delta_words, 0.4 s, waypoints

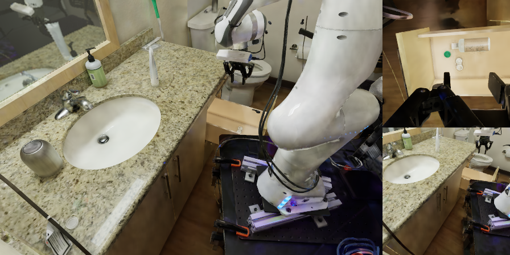R 222 577 842, 13 99 -8, -85 15 51, 53. Camera 608, 0 73 68, 100 0 0

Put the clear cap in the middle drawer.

R left 121 up 10 near 25 tipaway 1 ccw 1 tipleft 4 open 1
